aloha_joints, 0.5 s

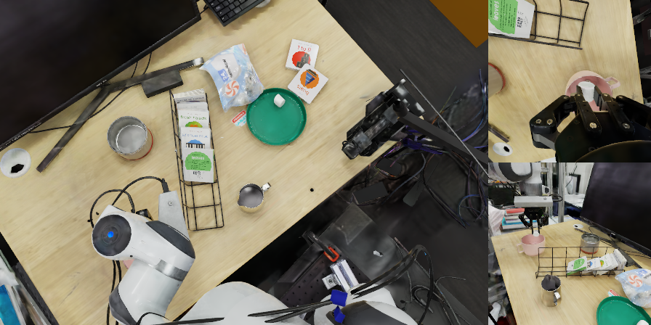R joints 55 8 -35 -131 7 138 -47, 495 183 157, 0 0 -100, -87 48 0, 25. Camera 327 44 1170, 14 -15 -98, -71 -71 1
[0.964, 0.132, -0.611, -2.279, 0.126, 2.405, -0.818, 0.29]

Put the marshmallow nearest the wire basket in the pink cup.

[0.944, 0.333, -0.528, -2.222, 0.292, 2.513, -0.865, 0.29]
